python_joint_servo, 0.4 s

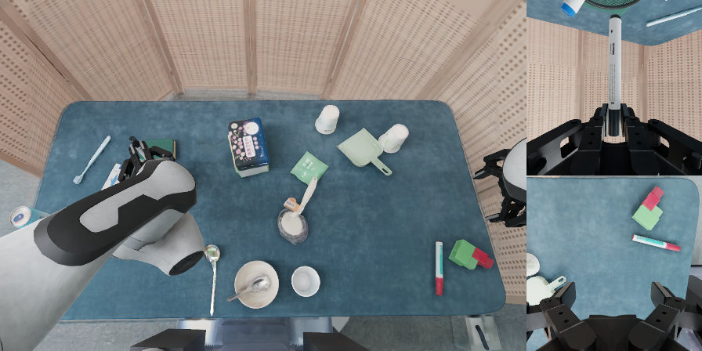R joints 4 -12 -33 -133 -8 122 18, 416 -495 277, 0 0 -100, -100 -4 0, 85. L joints -31 -6 21 -154 126 126 -17, 528 282 240, 81 52 -27, -54 84 1, 14. Camera 230 -18 856, 36 0 -93, 2 -100 1
right.servo_j([0.075, -0.209, -0.578, -2.314, -0.138, 2.133, 0.319])
right.gripper.move(0.085)
left.servo_j([-0.536, -0.103, 0.367, -2.688, 2.191, 2.195, -0.297])
left.gripper.move(0.014)

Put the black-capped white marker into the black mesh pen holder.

left.servo_j([-0.554, 0.105, 0.353, -2.658, 2.237, 2.137, -0.486])
left.gripper.move(0.000)
